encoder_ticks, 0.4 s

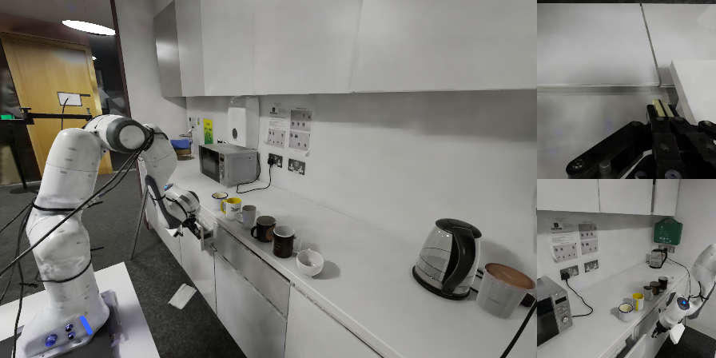R joints 9 20 4 -136 -93 175 105, 489 187 -93, 39 2 -92, -2 100 2, 1. Camera 74 -788 571, 64 70 -31, 74 -67 4
2153,2278,2097,498,987,4035,3243,1

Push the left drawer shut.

2204,2285,2139,509,1065,3965,3245,2
